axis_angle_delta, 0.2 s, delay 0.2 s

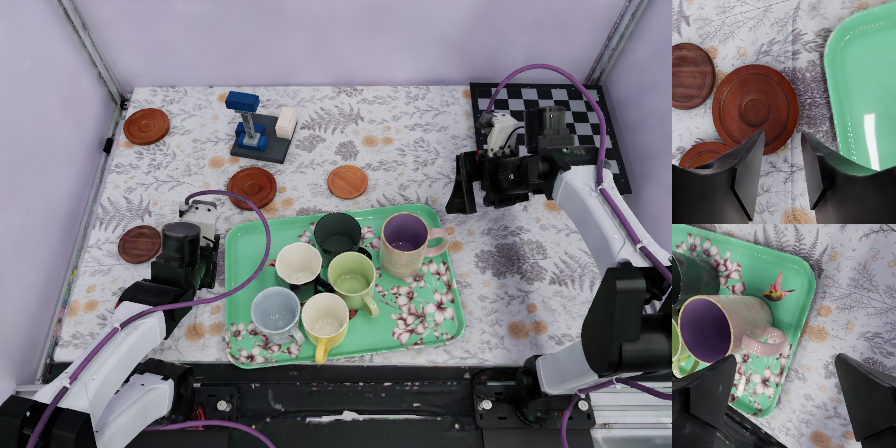R 329 -212 161, 43 51 -75, 40 -85 -35, 89. L 255 296 72, 75 10 -65, -7 -97 -22, 32. Camera -182 7 948, 51 2 -86, 0 -100 -3

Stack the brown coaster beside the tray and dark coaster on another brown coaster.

right position: 0.0 0.0 0.0
left position: 1.2 -0.1 -1.9; rotation: -0.61 -0.69 -0.40 0.1; gripper: 3.2
